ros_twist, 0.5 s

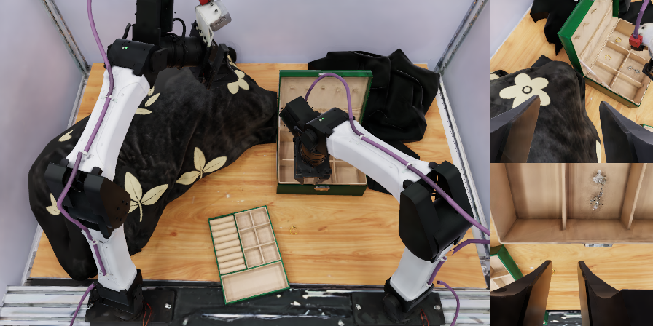R 288 -115 100, 25 -2 -97, -2 -100 2, 29. L 444 73 330, 40 -81 -42, -89 -45 1, 61. Camera -147 11 952, 49 3 -87, 1 -100 -3

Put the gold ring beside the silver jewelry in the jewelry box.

right_twist: {linear: {x: -0.121, y: 0.057, z: -0.103}, angular: {x: 0.00, y: 0.25, z: -0.07}}
right_gripper: {position: 0.034}
left_twist: {linear: {x: 0.000, y: 0.000, z: 0.000}, angular: {x: 0.00, y: 0.00, z: 0.00}}
left_gripper: {position: 0.060}
